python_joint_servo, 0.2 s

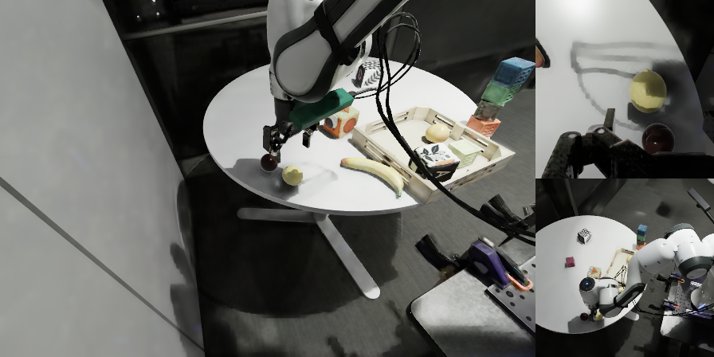R joints 26 35 1 -105 1 140 18, 577 289 102, 0 0 -100, -16 99 0, 86. Camera 139 529 521, 66 -25 -71, -43 -90 -7
arm.servo_j([0.447, 0.613, 0.022, -1.831, 0.016, 2.440, 0.310])
arm.gripper.move(0.086)

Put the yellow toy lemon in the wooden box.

arm.servo_j([0.449, 0.663, 0.020, -1.829, 0.015, 2.486, 0.311])
